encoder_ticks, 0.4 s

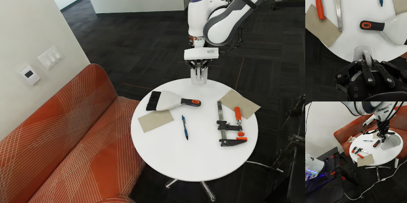R joints -35 42 27 -105 -30 142 75, 632 -117 140, 1 -1 -100, 93 37 0, 14. Camera 364 535 703, 49 -50 -72, -83 -53 -19
1644,2530,2350,857,1710,3663,2906,14

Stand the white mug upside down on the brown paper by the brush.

1551,2643,2444,1023,1896,3483,2803,0
